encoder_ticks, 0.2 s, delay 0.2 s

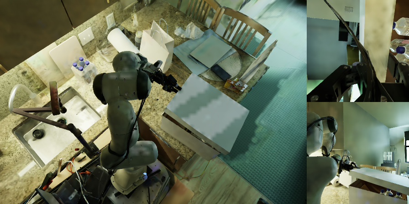R joints 49 23 -11 -118 -56 80 50, 467 72 484, 10 -98 -14, -13 13 -98, 38. Camera -88 -205 1489, 35 30 -89, 66 -75 1
2608,2314,1926,705,1409,2956,2615,38

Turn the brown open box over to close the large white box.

2607,2361,1932,727,1432,2969,2679,0
